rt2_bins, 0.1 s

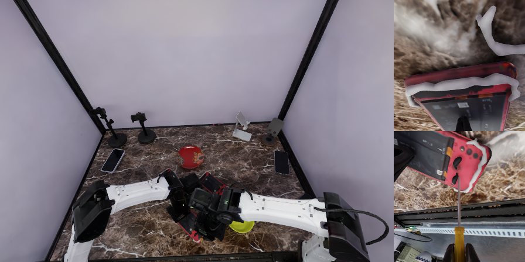R 87 -40 110, -19 37 -91, -42 -87 -26, 11. L 176 30 24, -22 -13 -97, 58 -81 -2, 0. Camera -63 -41 826, 68 0 -73, -3 -100 -3

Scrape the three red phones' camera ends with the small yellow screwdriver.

0 127 126 128 128 128 128 255 128 129 128 129 128 128 255
